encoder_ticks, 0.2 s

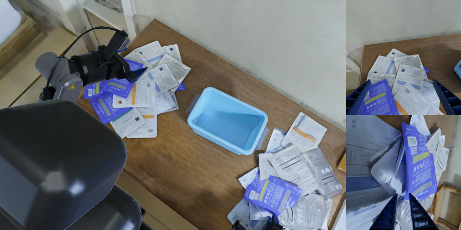R joints 20 -25 -29 -94 102 -44 -60, 309 -461 28, 77 9 -64, 63 6 77, 19. L joints -7 9 5 -138 -163 -82 -88, 438 203 220, 81 -15 -57, -17 -99 1, 101. Camera 100 -202 1041, 29 21 -93, 59 -81 0
2280,1769,1719,983,3207,1544,1366,19,1972,2146,2105,476,191,1120,1052,101

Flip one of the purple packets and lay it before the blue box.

2270,1771,1723,1002,3202,1549,1350,17,1972,2146,2105,476,191,1120,1052,101
